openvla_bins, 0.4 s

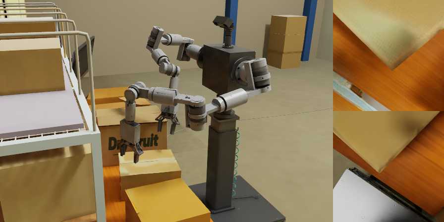R -6 120 1806, -17 99 1, -81 -14 58, 73. L -182 231 1597, -7 88 47, 81 33 -48, 73. Camera 992, 0 -94 -34

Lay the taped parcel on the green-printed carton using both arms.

141 141 125 129 125 124 255 128 128 128 128 128 128 254
